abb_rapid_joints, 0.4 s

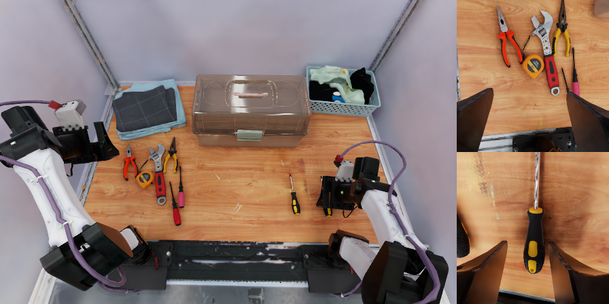R joints -15 58 26 -38 -16 -10, 169 -305 26, 36 19 -91, -1 -98 -21, 50. L joints 39 68 75 -67 32 25, 237 392 244, 66 -15 -74, 1 -98 20, 88. Camera -114 12 854, 50 2 -86, 2 -100 -2
T_ROB_R: MoveAbsJ [-15.1,58.5,25.9,-38.3,-16.2,-10.0], vmax, fine, tool0;
T_ROB_R: g_MoveTo 49.8;
T_ROB_L: MoveAbsJ [38.7,67.5,75.4,-67.2,32.0,25.4], vmax, fine, tool0;
T_ROB_L: g_MoveTo 87.8;

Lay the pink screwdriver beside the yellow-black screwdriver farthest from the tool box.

T_ROB_R: MoveAbsJ [-14.9,55.4,34.0,-52.2,-15.1,-6.5], vmax, fine, tool0;
T_ROB_R: g_MoveTo 49.9;
